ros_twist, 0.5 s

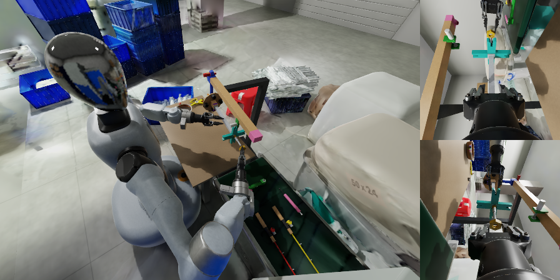R 481 -206 603, 62 78 7, -9 -2 100, 34. L 502 30 611, 79 -61 -2, 0 3 -100, 40. Camera 75 -585 1304, 32 57 -76, 87 -49 0

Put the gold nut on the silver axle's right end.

right_twist: {linear: {x: 0.000, y: 0.000, z: 0.000}, angular: {x: 0.00, y: 0.00, z: 0.00}}
right_gripper: {position: 0.000}
left_twist: {linear: {x: 0.016, y: -0.012, z: 0.000}, angular: {x: 0.00, y: 0.00, z: 0.00}}
left_gripper: {position: 0.040}
